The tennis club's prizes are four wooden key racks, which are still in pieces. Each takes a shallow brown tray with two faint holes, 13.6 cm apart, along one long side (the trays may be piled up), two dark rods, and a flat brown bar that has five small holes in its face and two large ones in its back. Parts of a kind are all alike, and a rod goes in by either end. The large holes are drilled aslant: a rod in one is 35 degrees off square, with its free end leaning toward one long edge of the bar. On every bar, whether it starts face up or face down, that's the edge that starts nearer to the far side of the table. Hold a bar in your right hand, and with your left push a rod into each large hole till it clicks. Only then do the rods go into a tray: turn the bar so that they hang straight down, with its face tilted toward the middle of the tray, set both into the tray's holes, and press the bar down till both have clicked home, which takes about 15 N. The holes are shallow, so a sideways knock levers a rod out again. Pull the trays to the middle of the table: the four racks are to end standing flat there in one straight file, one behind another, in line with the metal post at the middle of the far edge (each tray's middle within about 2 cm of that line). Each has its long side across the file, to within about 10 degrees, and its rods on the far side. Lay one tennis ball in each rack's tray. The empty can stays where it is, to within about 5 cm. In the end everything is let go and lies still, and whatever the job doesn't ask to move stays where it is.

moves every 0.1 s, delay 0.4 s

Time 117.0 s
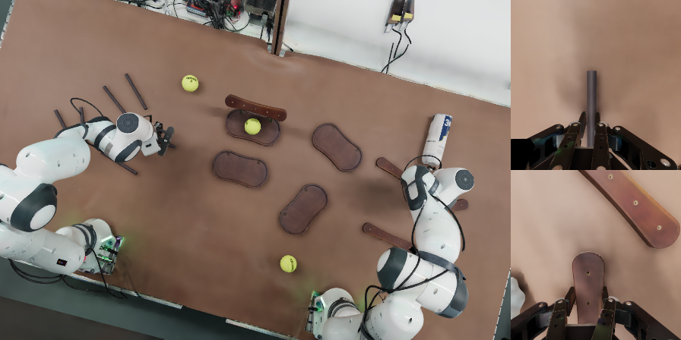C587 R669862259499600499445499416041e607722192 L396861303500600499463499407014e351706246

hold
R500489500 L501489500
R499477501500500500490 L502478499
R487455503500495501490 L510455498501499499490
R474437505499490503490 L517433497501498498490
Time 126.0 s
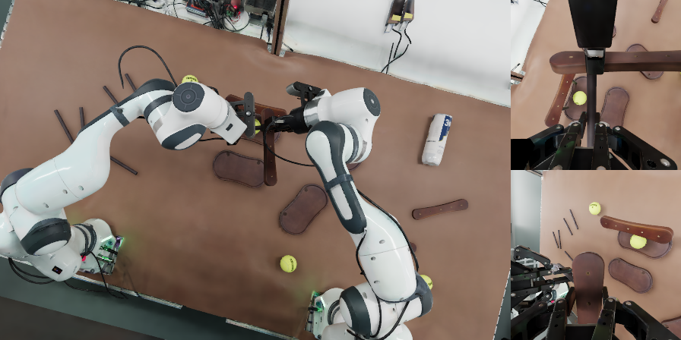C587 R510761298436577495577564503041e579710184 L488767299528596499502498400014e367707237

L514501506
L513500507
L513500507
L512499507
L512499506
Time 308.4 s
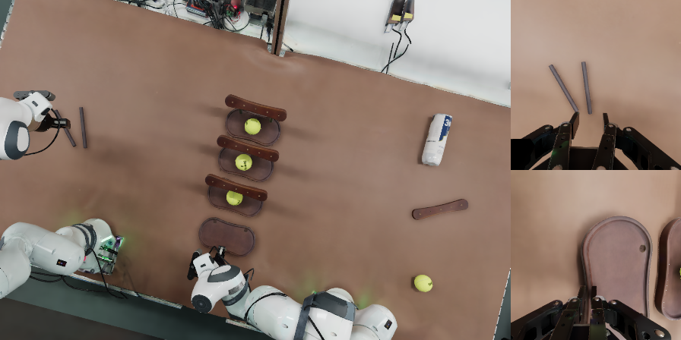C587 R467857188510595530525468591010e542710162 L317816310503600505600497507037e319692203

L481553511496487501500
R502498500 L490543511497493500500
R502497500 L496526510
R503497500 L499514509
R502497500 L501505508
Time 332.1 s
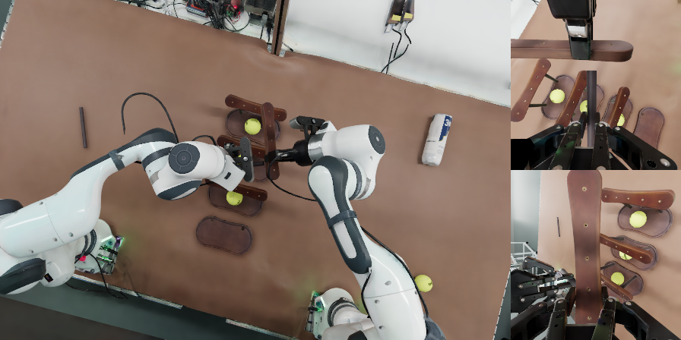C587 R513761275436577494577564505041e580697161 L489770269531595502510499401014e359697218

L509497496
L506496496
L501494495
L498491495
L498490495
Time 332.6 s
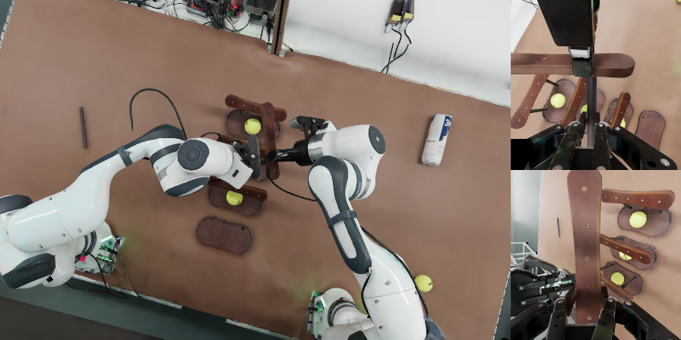C587 R513761275436577494577564505041e580697161 L493769271531595502509499400014e363699220

L497488495
L499489496
L500489496
L504491497
L507492497
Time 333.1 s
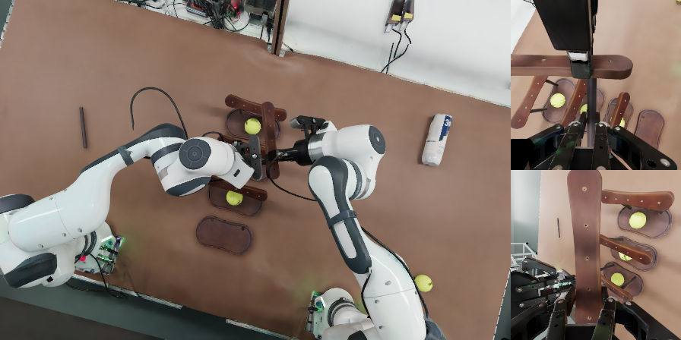C587 R513761275436577495577564505041e580697161 L493769271530595501509499400014e364699221

L507493498
L508495498
L508497498
L507497498
L506497498
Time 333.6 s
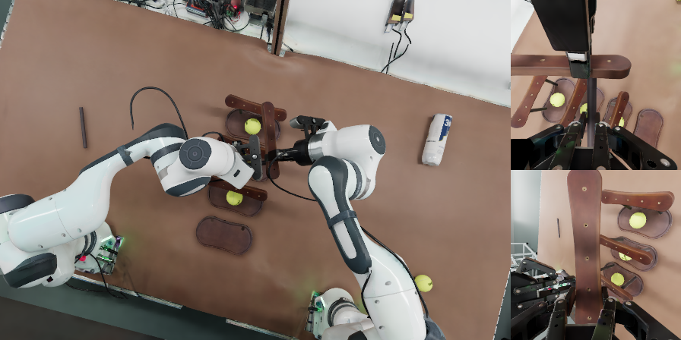C587 R513761275436577495577564505041e580697161 L493768270529596501509499400014e364699221

L505497499
L505497499
L505497499
L504497499
L503498500
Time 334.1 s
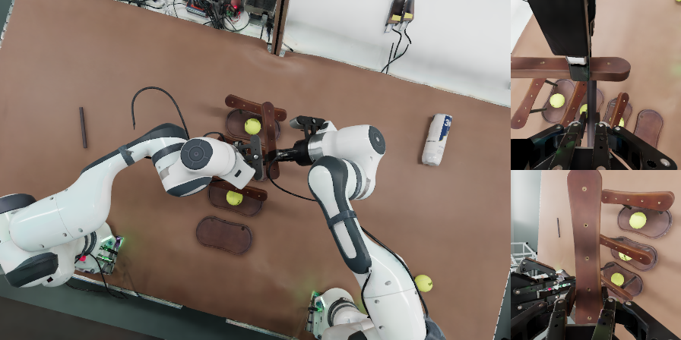C587 R513761275436577494577564506041e580697161 L494768270529596501509499400014e364700221

L502498500
L502498500
L502498500
L501498500
R491500498499499501490 L511494500500500497490
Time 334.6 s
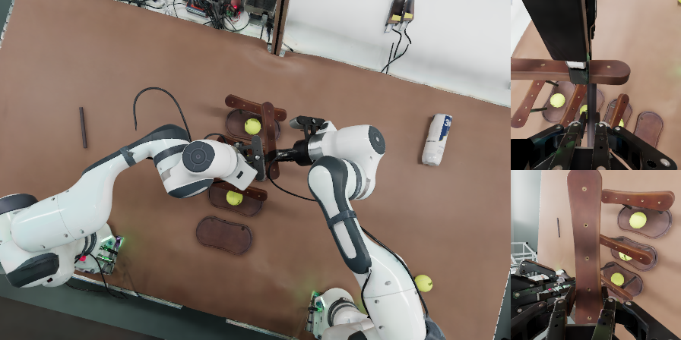C587 R513761275436577494577564506041e580697161 L495768270529596502511499401014e365700221

R483501496498499502490 L519490500501500494490
R482501495 L520490500501500494490
R482501496 L518490500501500495490
R483501496 L517490500500500495490
R483501496 L517490500500500495490
R482501496 L517490500500500495490
R482501496 L517490500500500495490
R482501496 L517491500500500495490
R489500497499499501490 L510494500500500497490
R494500499 L505496500500500498490
R497500500500500500490 L501498500500500499490
R498500500 L498499500
L495500499500500500490
R499500500 L492500499499500501490
L490501499
L493500499
L496499500
L497499500
L497499500
L497499500
L498499500
L498499500
L498500500
hold
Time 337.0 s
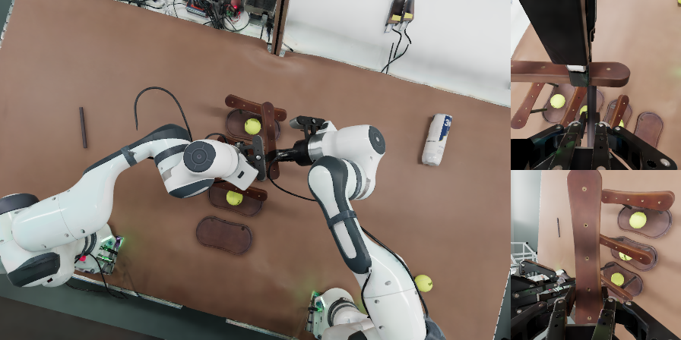C587 R513761275436577494577564506041e580697161 L496768270529596502511499401014e365700221

hold
hold
R495500499499500501490 L506497501500500499490
R489500498 L513494501500500497490
R490500498 L513494501
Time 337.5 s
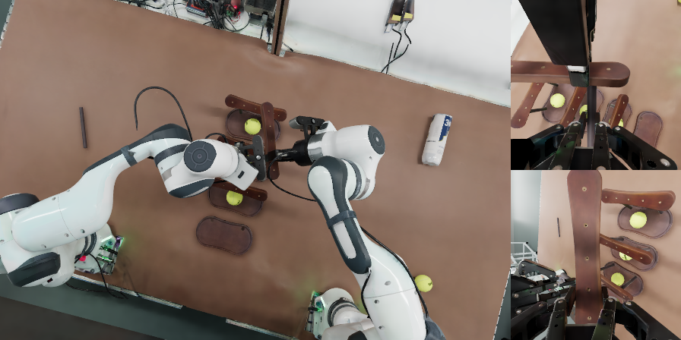C587 R513761275436577494577564506041e580697161 L496767270529596502511499401014e365700221

R490500498 L513494501501500497490
R490500498 L513494501501500497490
R490500498 L513494501501500497490
R489501498499499501514 L513494501501500496490
R488503498499499501505 L513494501501500496490
R483506503499500502506 L511496501501500497490
R478509508 L508498500
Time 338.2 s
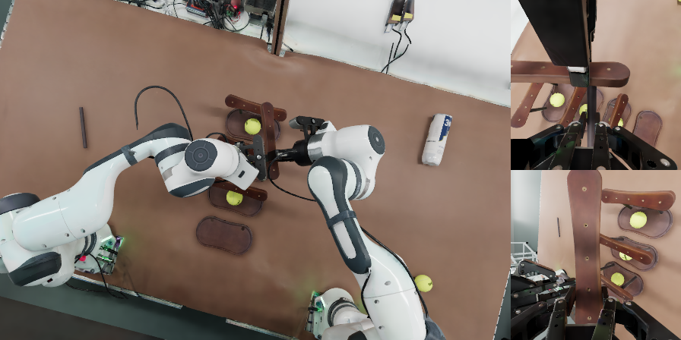C587 R513761275436577494577564506041e579697161 L495767270528596502511498401014e366701221

R481509521500501503500 L501505498500501500490
R482508531500501504500 L500507498500501501490
R484505546500501505500 L498507497
R487501557501501505500 L498508496
R490497564501501505500 L499507494
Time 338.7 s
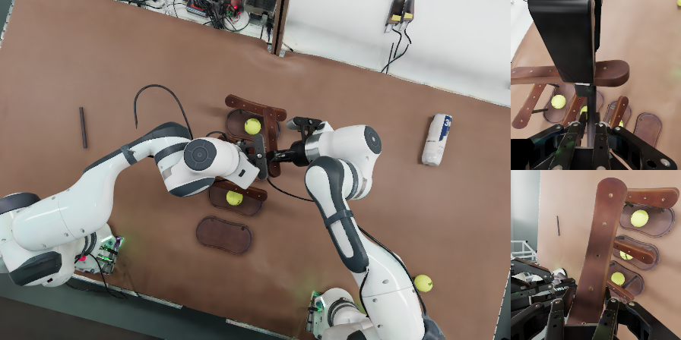C587 R511763274437577493577564506047e579697163 L496765271529596502512499401014e366701222

R492494565500501505500 L499508493
R496491557499501504500 L500508493
R499490550499501503500 L500507493
R502490538 L499507494
R503490528 L499507495
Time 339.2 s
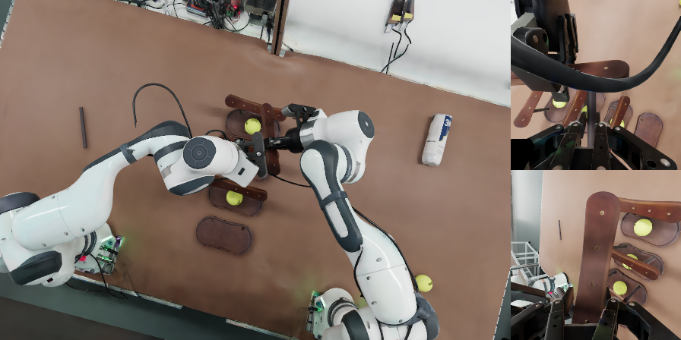C587 R507766286435575493575566507047e578703173 L496765272529596503512499401014e366701222

R504492519 L498507497
R504493513 L498505498
R506496510499502500460 L498503500
R507498508499502500460
R507499507499501499460
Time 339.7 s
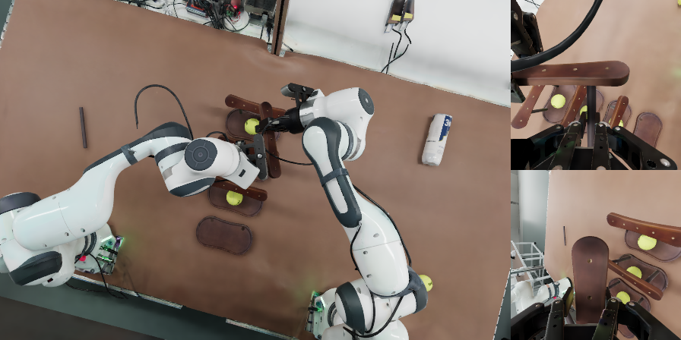C587 R506765298432573493573568507047e577711186 L496766270529596502511499401014e366701222

R506499506499501499460
R505499506499501499460 L498499500
R505499506499501499460 L498499500
R505499506 L498499500
R505499506 L498499500
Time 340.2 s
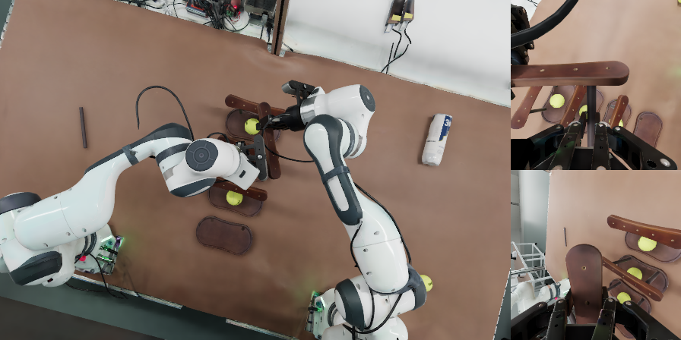C587 R506765300432573493572569506041e577713187 L496767270529596502511499401014e366701222

R504499506 L497500499
R503499505 L497500498
R503499503 L497500497
R502500502 L497500497
L497500496
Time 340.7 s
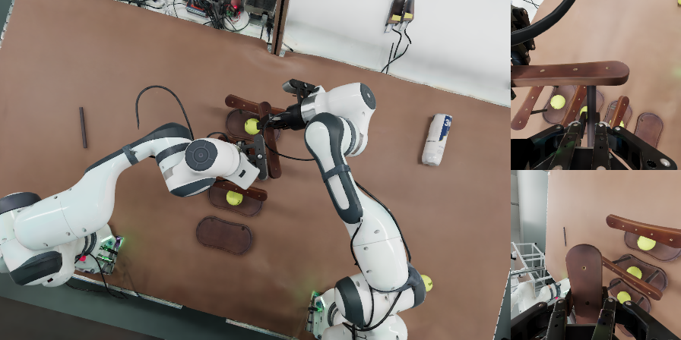C587 R506764300432573492573569505041e577714188 L497767270529596502511499401014e366701222

L498501496
L498500496
L499500496
L499500496
L499500496
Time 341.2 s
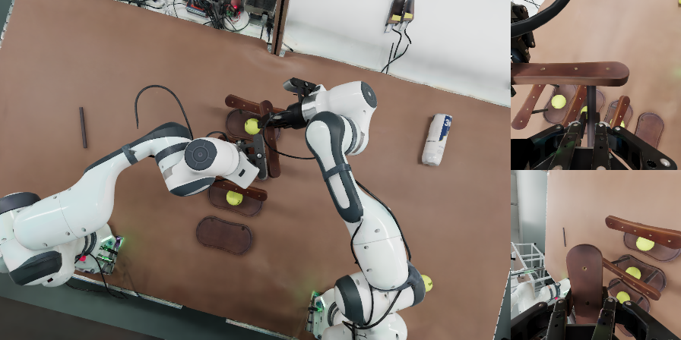C587 R507764301432573492573568505040e577714189 L496767271529596503511499401014e366701222

R497499501 L499500496
R494498501 L499500496
R493500501501501500514 L500500496
R491501501501501501506 L500500496
R491502501501501501506 L500500497
R490504500 L501500497
R490504497 L503499502
R490503495 L503498505
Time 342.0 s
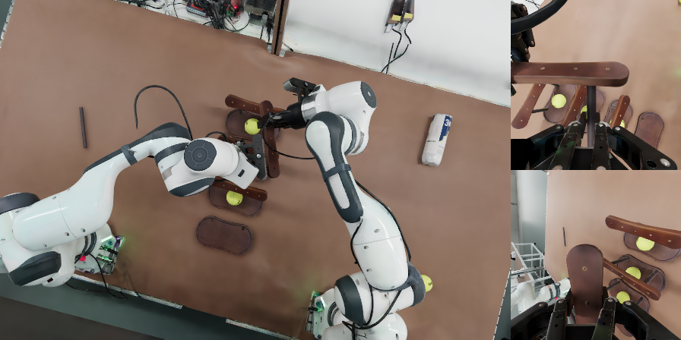C587 R507764301432573492573568505041e577714189 L496767271529596503511499401014e366701222

R491502494 L502498506
R492500494 L502498506
R493499494 L503498506
R494498493 L503498505
R495497493 L503498504
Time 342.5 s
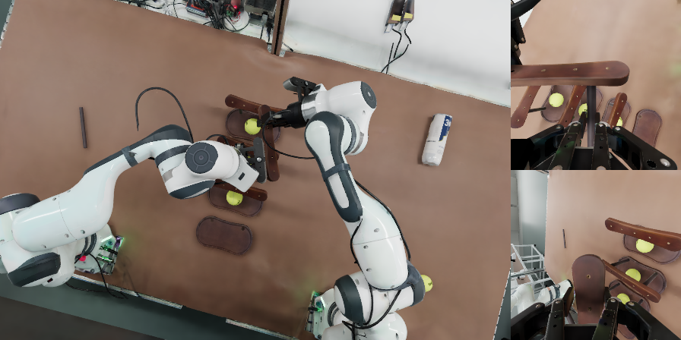C587 R507764302432573493573568505046e577714189 L495768268528596502509499400014e366700221

R495497493 L503499503
R495497493 L503499502
R495498492 L502500501
R496499492500499501460 L502500500
R497501492499499501460 L502501499
R496501492499499501460 L502501499
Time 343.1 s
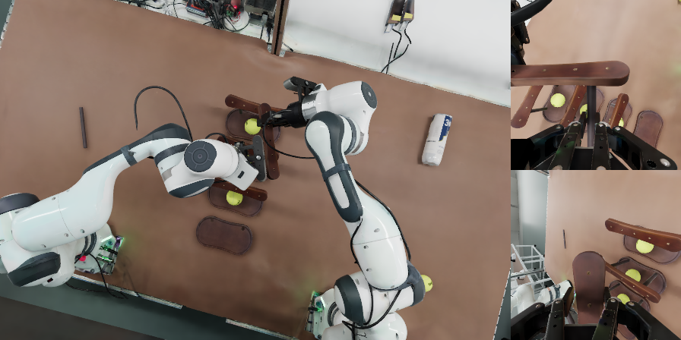C587 R507764302432573494573568505046e577714189 L495767270528596502510499401014e365700221

R496501492499499501460 L502501499
R496501492499499501460 L502501499
R496501492499499501460 L502501499
R496501492 L502501499
R496501492 L502501499
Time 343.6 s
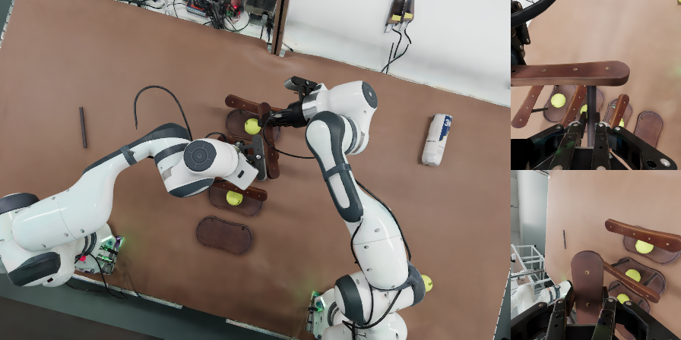C587 R507764302432573494573568505041e577714189 L495767270529596502511499401014e365700221

R496501492 L502501499
R496500492 L502501499
R496499492
R496498493
R496497493 L501498500
R496496494 L501498501
R496496495 L500498502
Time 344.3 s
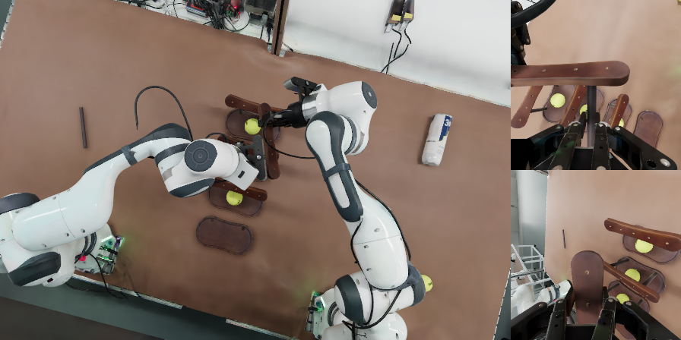C587 R507765302432573493573568505041e577714189 L496767270528596502511499401014e366701222

R496497497 L500499503
R496498498 L500500504
R496498498 L499500504
R496498498 L499500505
R496498498 L499500505500499500532
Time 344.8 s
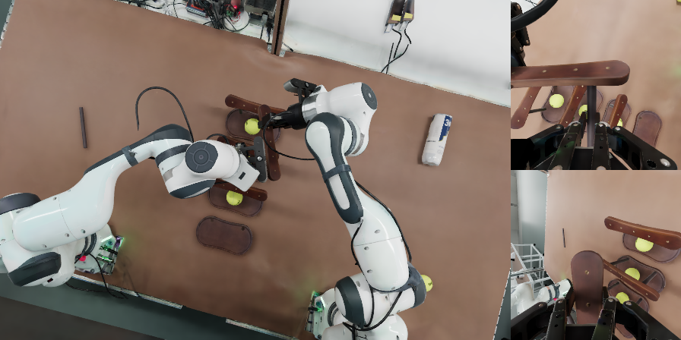C587 R507765301432573493573568505041e577714188 L496767269528596502510499401014e366701221

R496498498 L499500505500499500532
R496498498 L499500505500499500532
R498498500 L499501504500500500521
R503498503 L497503501500500501509
R505499505 L497504499
R505499505 L497503498
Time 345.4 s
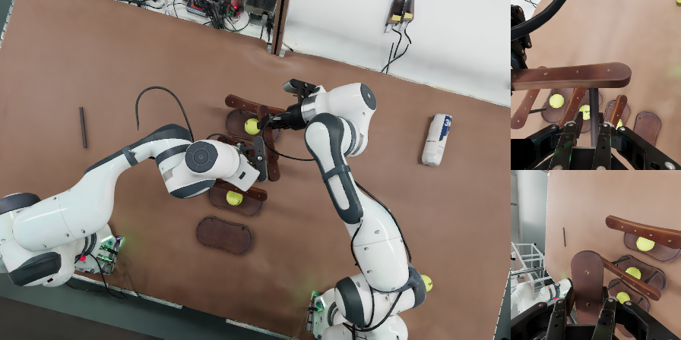C587 R506765300432573492573568505041e577713188 L496767269529596502511499401031e366701222

R504500505 L497502498
R503500504 L497501498
R501500504 L497501498
R500500503 L497501498
R499500502 L497501498
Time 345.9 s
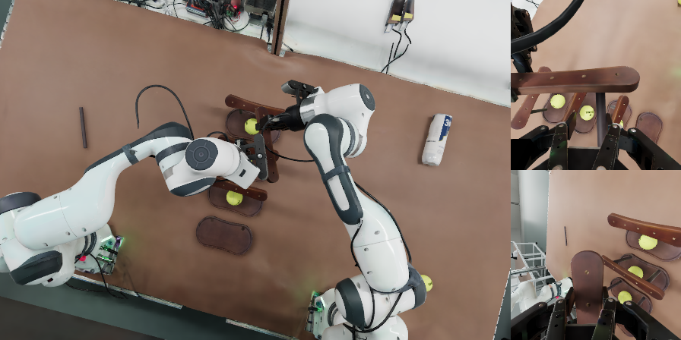C587 R505764299431572492572569505041e577713187 L497767270529596502511499401046e366701222

R499500502 L491491498
R499500502 L484482498
R499500502 L464469504500498501500
L446458510499495501500
L432475524497490501491
L424497533495485502491
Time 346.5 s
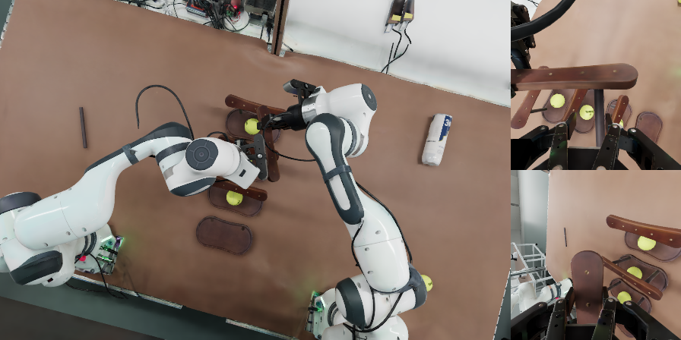C587 R507764300431572492572569505041e577713187 L496767270528596502511498401046e365701222

L422522539494482502491
L424538539494481503500
L428543536494480502500
L430542534495479501500
L430540530495479501500
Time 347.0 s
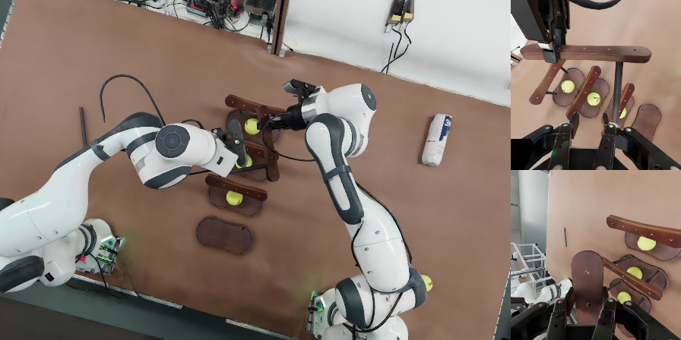C587 R506764300432572493572569505041e577713187 L478758279526597503521497402037e356696219

L428537528496478501500
L427536526496478501500
L426535524496478500500
L426534522497478500500
L425534520497478501500
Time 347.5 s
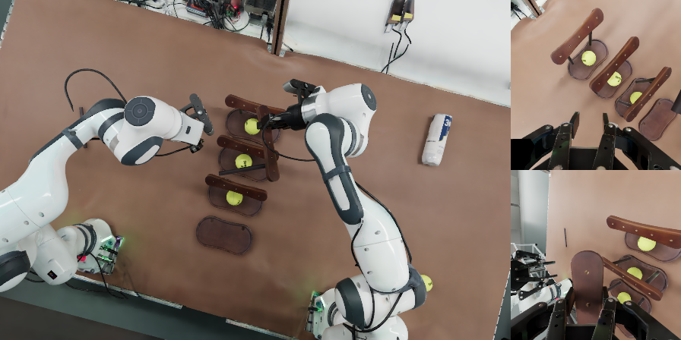C587 R506764300432573493572569505041e577713187 L451775295519598501545492411037e347693218

L425534517498477501500
L424533515498477501500
L423533514499478501500
L422532513499478502500
L421532511499478503500
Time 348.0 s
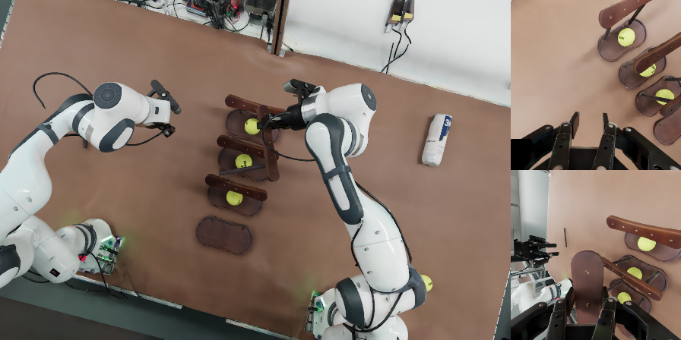C587 R506764300432573493572569505041e577713187 L422790307515599499567489427037e340692216

L420531510500478503500
L419531509501479504500
L418531507501479505500
L417530505501480505500
L417529504501480505500
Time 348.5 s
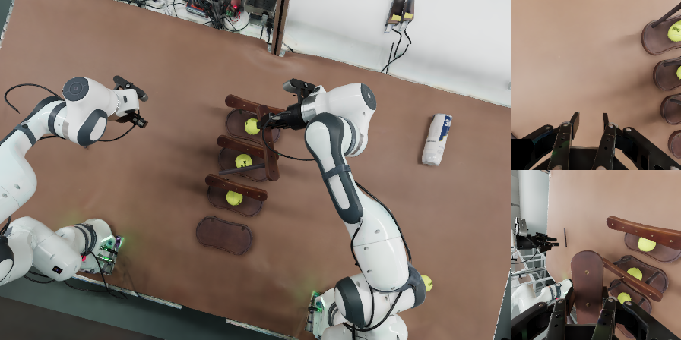C587 R506764301432573493572569505041e577714188 L393804313513599498585488449037e335692216

L416529503501480506500
L416530503501480506500
L416532502501480506500
L416533502501480507500
L418536501501481507500
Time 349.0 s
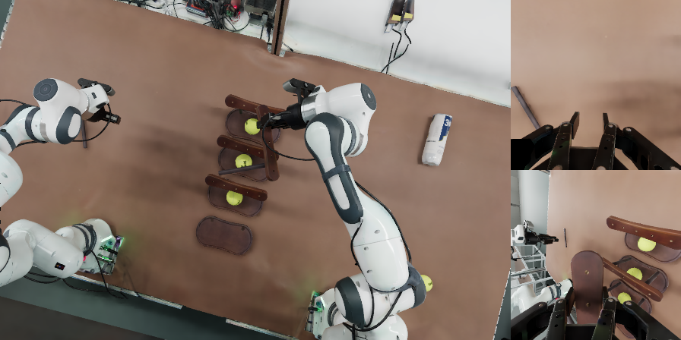C587 R506764301432573493572569505041e577714188 L363817316510600497596490474037e332692217

L420537501501481507500
L433539501501485506500
L445540501501488506500
L465536502501492504500
L481531503501496503500
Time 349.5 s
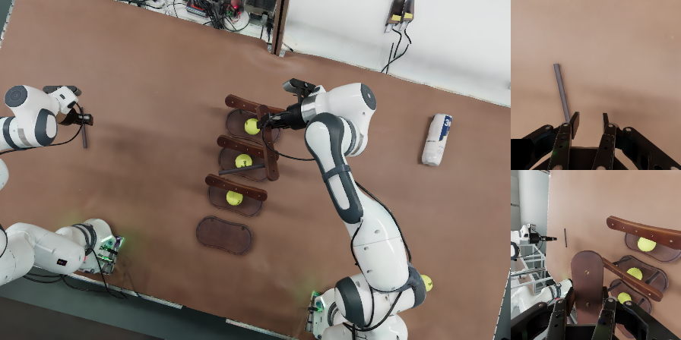C587 R506764301432573493572569505041e577714188 L332829315506600498600494501037e329693221

L493520504
L498511504
L501503505
L502499506
L502499506
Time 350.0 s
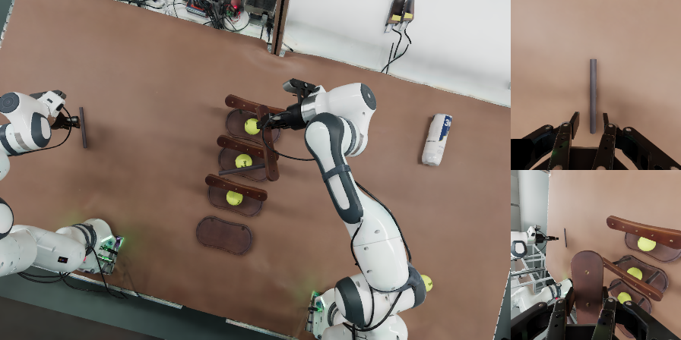C587 R506764301432573493572569505041e577714188 L314842314500600498599500515037e330695230

L502499506
L502499505
L501499503
hold
hold
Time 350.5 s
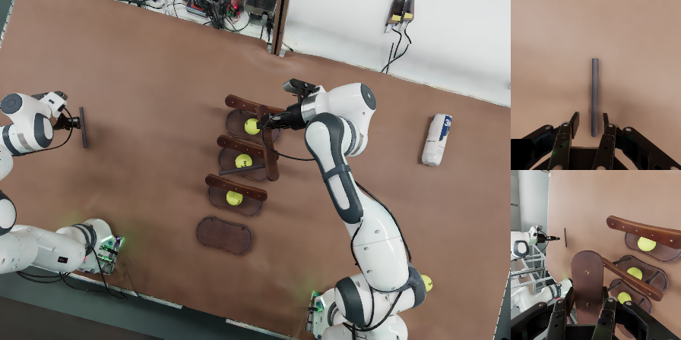C587 R506764300432573493572569505041e577714188 L314844314500600499599501515037e330696233

hold
hold
hold
hold
hold
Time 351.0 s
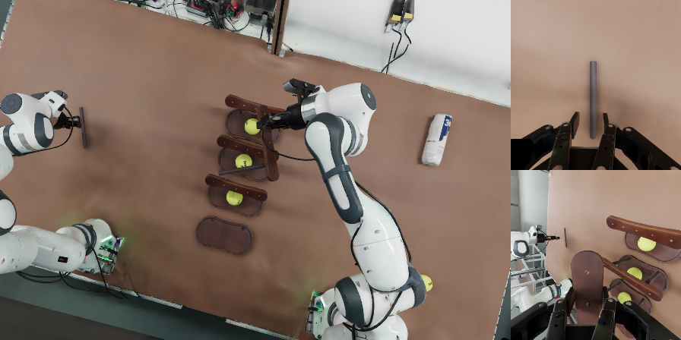C587 R506764300432573493572569505041e577714188 L314844315500600500599500514037e330696233

L500506501
L500511503
L499519505
L497527507
L496531508
L496533509
L496530509
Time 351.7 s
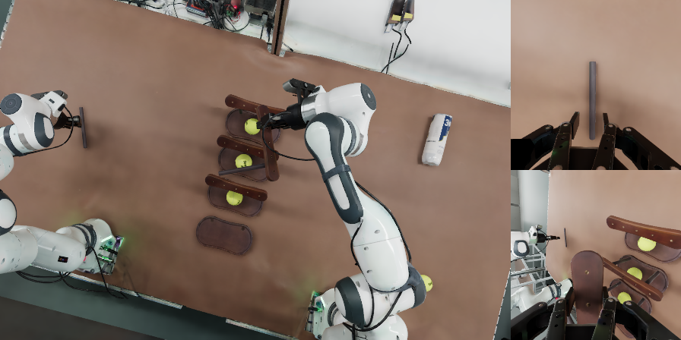C587 R506764300432573493572569505041e577714188 L315844316501600500599499515037e331697234

L496526509
L496521508
L497517507
L497513506
L498511505
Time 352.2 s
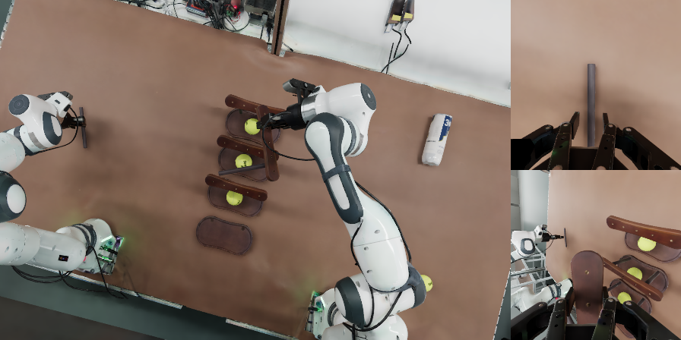C587 R506764300432573493572569505041e577714188 L314854318501600500599499515037e333701243

L498509504
L498508503
L498507502500499500500
L499506502
L499505501
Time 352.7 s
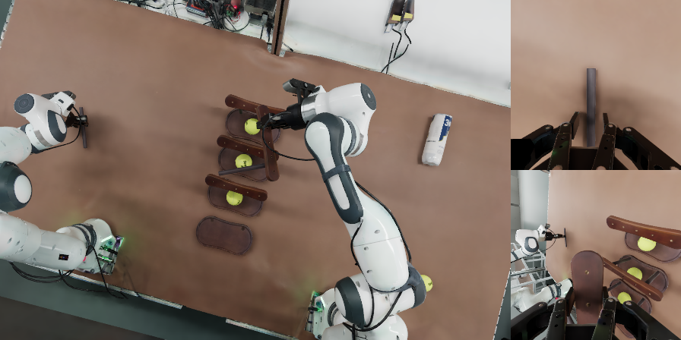C587 R506764300432573493572569505041e577714188 L314859320501600500599500515037e333704248

L499504501
L499503501
L498502501
L498502501
L498502501
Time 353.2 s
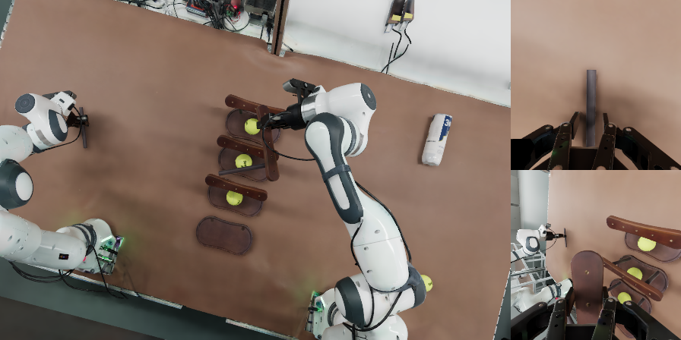C587 R506764301432573493572569505041e577714188 L314861320501600500599499515037e333705250

L499502500
hold
hold
hold
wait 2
L501499500500500500464
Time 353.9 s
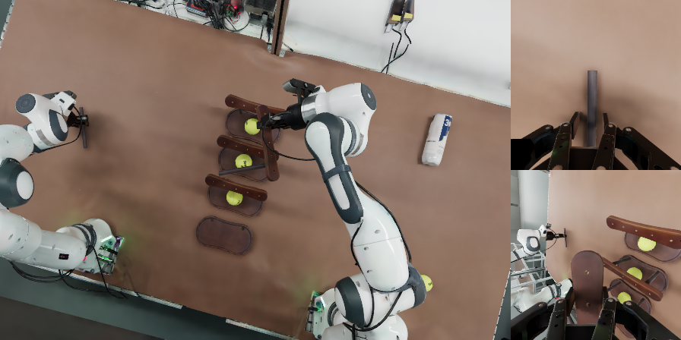C587 R506764301432573493572569505041e577714188 L313861320501600500599500515037e333706250

L501499500500500500464
L501499500500500500465
L501499500500500500481
L501499500500500500487
L501499500500500500487
L501499500500500500487
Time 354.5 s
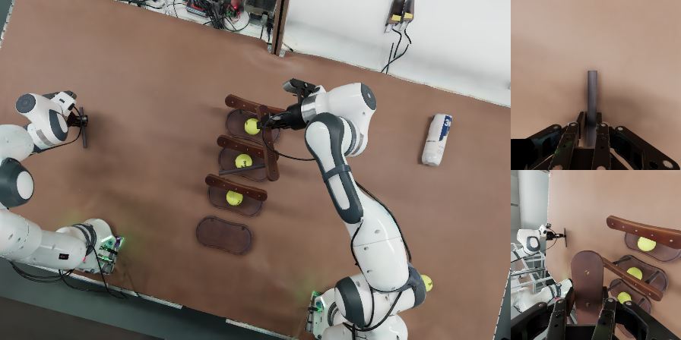C587 R506764301432573493572569505041e577714188 L313861320500600500599500515020e334706251

hold
L500500500
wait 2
L502488499
L503477499500501500490
L515456497500504499490
L525437493499508499490
L543428488499512498490
L556428482499515498490
L566438476500519497490
L571449472500521497490
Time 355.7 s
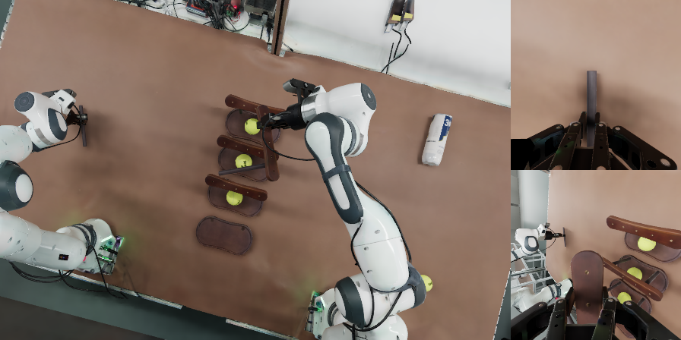C587 R506764300432573493572569505041e577714188 L315857322501600501599499513014e334704247

L573458472500522498490
L572463474501523499490
L571464476501524499490
L569464478502525499490
L568463479502525499490
